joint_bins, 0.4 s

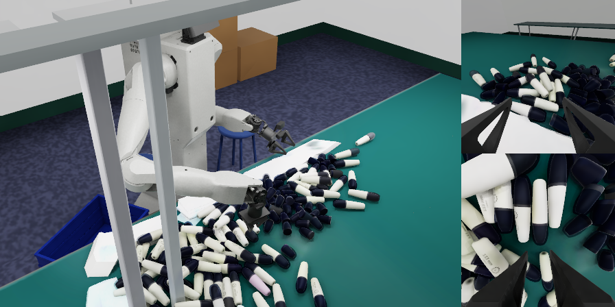R joints -48 -50 66 88 24 31 78, 565 -244 90, -9 10 -99, 42 91 5, 38. L joints -30 3 3 -126 3 25 0, 453 250 156, 94 2 -33, 2 -100 -1, 89. Camera 1203 -1325 1304, -47 68 -56, 82 57 0

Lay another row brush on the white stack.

130 130 129 125 132 129 124 106 128 128 128 128 128 128 128 252
